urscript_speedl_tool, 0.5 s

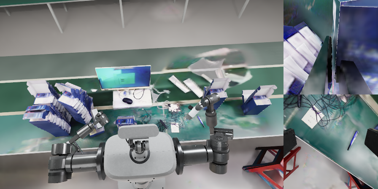R 390 1238 595, -1 98 21, 72 -14 68, 94. L -450 1451 613, -37 91 17, 37 31 -87, 2. Camera 1556, -1 85 53, 100 1 0

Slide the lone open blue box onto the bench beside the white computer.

speedl(in_tool([0.000, 0.000, 0.000, 0.00, 0.00, 0.00]), a=5) # right
rq_move(3) # right
speedl(in_tool([0.048, -0.017, -0.011, -0.09, 0.03, 0.11]), a=5) # left
rq_move(255) # left
